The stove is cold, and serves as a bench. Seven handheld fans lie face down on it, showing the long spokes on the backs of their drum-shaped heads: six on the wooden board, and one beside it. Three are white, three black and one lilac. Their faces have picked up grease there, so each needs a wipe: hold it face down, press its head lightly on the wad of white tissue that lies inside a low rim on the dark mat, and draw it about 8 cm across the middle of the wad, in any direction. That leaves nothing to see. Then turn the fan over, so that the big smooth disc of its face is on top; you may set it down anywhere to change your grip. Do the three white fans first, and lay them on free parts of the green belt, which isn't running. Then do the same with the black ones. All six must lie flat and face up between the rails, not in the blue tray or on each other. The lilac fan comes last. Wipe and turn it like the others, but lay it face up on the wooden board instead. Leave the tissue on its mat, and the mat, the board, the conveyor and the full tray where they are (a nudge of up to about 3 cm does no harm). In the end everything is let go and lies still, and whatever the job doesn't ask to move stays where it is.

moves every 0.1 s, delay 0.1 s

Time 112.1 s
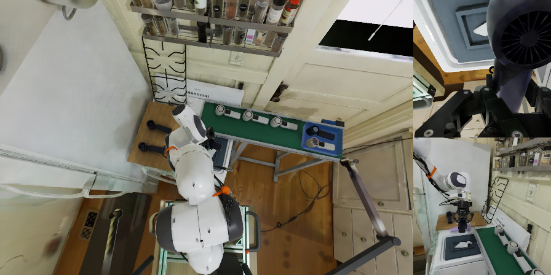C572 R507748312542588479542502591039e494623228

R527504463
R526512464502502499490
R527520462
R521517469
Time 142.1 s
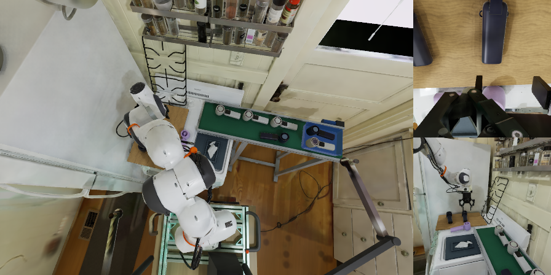C572 R435751350513599495530501595062e477636255

R484511503499500493500
R489510502499500493500
R491508502499500493500
R492507500499500493500
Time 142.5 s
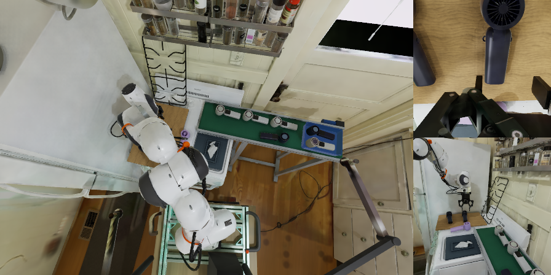C572 R427755351516598493530502595062e472641260

R494506500499500494500
R496504499500500494500
R498503499500500494500
R499502498500500494500
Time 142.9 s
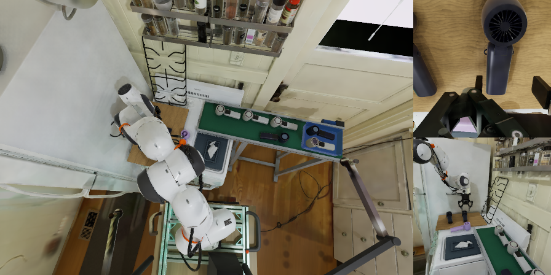C572 R423758352518598492531502595062e470645263

R500502498500500495500
R500501498500500495500
R503500498500499495500
R505498497500499495500
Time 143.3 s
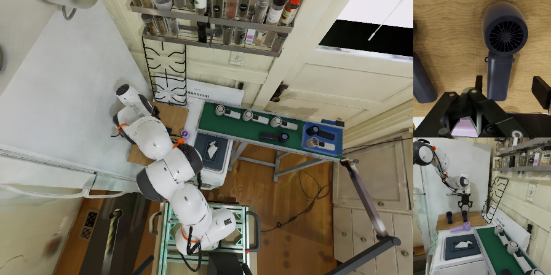C572 R420759352518598492531502595062e468646264

R507497496500499495500
R507497496500499495500
R508497496500499495500
R508497496500499495500
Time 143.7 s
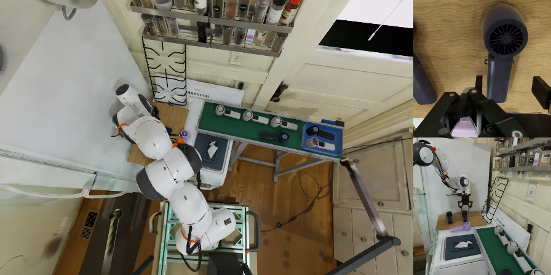C572 R420759352519598492531502595062e468647264

R506497496500500496500
R504497497
R503498499
R503498500
